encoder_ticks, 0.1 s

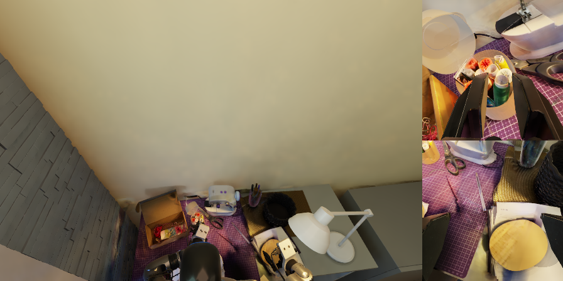R joints 13 -36 -69 -48 14 75 84, 164 -272 198, 74 35 -58, 39 -92 -5, 82. L joints -44 37 -65 -16 -48 26 65, 330 38 78, 94 -11 -32, -23 -90 -37, 21. Camera -88 -34 1122, 69 0 -72, -3 -100 -3
2197,1640,1261,1499,2210,2903,3006,82,1545,2467,1308,1868,1503,2348,2792,21

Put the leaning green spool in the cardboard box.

2197,1640,1261,1499,2210,2903,3006,82,1551,2460,1300,1903,1517,2326,2772,21
